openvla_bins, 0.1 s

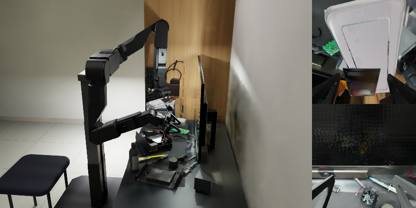R 125 127 1623, 93 35 5, -8 37 -93, 99. L 55 -39 2059, 19 88 43, -42 -32 85, 82. Camera 884, 0 -94 -34

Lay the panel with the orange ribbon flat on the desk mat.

128 128 128 128 128 128 253 128 128 128 128 128 128 209
